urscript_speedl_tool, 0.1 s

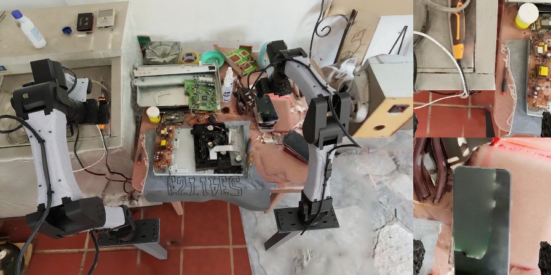R 233 760 667, -4 97 25, 99 1 15, 87. L -357 585 439, -4 88 48, 100 0 8, 94. Camera 895, -2 85 53, 100 2 0

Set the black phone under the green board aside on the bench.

speedl(in_tool([-0.055, -0.006, 0.133, 0.03, 0.01, -0.13]), a=5) # right
rq_move(22) # right
speedl(in_tool([0.000, 0.000, 0.000, 0.00, 0.00, 0.00]), a=5) # left
rq_move(0) # left
